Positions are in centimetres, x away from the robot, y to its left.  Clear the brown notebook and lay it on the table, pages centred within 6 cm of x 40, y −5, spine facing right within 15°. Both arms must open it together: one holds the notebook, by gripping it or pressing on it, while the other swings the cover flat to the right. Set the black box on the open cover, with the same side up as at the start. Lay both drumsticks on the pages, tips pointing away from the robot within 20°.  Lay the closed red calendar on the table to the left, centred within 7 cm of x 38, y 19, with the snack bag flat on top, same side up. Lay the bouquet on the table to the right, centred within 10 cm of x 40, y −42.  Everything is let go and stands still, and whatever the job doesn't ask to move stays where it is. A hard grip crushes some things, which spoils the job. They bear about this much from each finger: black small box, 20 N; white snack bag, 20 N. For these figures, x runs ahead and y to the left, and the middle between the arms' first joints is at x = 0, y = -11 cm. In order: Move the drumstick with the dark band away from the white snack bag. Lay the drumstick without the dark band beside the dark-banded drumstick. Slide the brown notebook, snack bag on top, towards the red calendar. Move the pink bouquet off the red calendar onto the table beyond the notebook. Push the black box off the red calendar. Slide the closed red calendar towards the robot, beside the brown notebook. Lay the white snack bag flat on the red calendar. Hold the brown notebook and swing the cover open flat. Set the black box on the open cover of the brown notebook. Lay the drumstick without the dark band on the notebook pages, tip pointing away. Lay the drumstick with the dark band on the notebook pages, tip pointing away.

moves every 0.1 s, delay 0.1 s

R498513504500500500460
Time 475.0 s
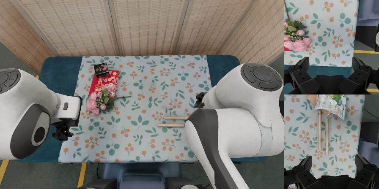C567 R553643284500600502503502400085e559561165 L430645280498600499502499400085e434560163

R496526509500501500460
R493550516499501500460
R489572521498502500462
R486588525496503500477
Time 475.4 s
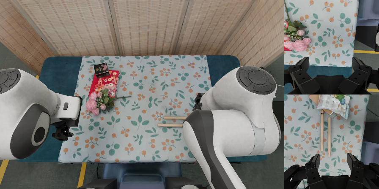C567 R552648287500600505503505400050e559559168 L430645280498600499502499400085e434560163

R484596528495504500487
R483598529494504501500
R482597530495504501500
R483594530495503502500
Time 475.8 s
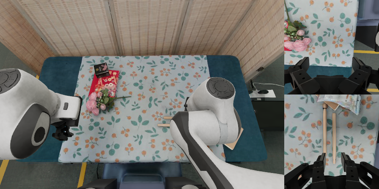C567 R549673295501600504501504400032e557554189 L430645280498600499502499400085e434560163

R483590529495503501500
R485574526496503501500
R487559523497503501500
R491537517
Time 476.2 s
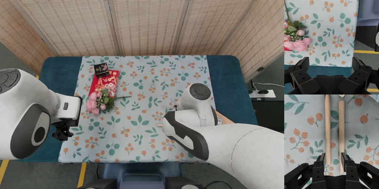C567 R546697301500600501498501400032e555554217 L430645280498600499502499400085e434560163

R495519511
R496507506
R497501503
R498500501
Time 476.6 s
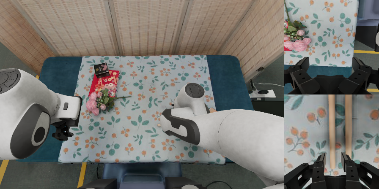C567 R544704305499600500497500400032e555557228 L430645280498600499502499400085e434560163

R498501500
R498501500
R498501500
hold
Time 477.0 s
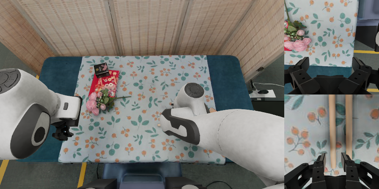C567 R544704305499600500497500400032e555557228 L430645280498600499502499400085e434560163

hold
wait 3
R501511501
R501520502
R501528503
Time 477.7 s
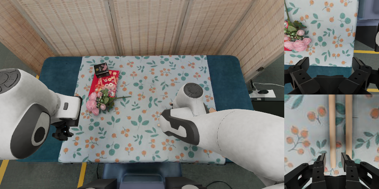C567 R544705305500600500497500400032e554557229 L430645280498600499502499400085e434560163

R501534503
R502531503
R502525503
R503519504
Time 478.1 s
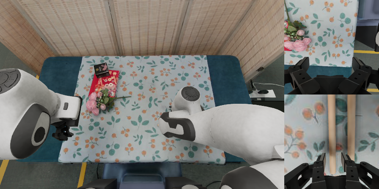C567 R543712304500600500497500400032e554560235 L430645280498600499502499400085e434560163

R503514504
R503509504
R503506503
R503503503
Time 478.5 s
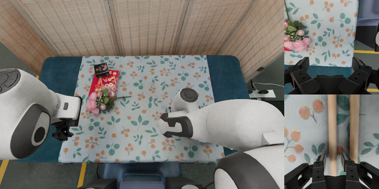C567 R543716305499600499497499400032e554562239 L430645280498600499502499400085e434560163

R503502503
R503502503501500499468
R503502502500500499468
R503502502500500500469
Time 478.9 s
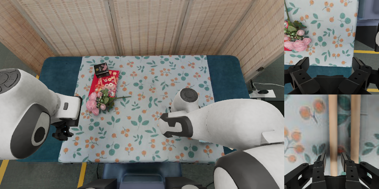C567 R544717305500600500497500400024e554562240 L430645280498600499502499400085e434560163

R501502501500500500484
R501502500500500500485
R501502500500500500485
R501502500500500500485
R501502500
R501502500
R501502500
R501502500
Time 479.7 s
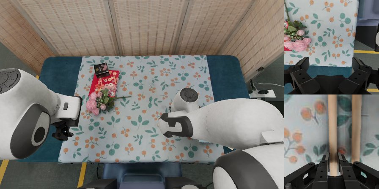C567 R544717305500600500497500400015e554562240 L430645280498600499502499400085e434560163

R495499500
R490496499
R489484499
R488472499
R490465499
R492458497
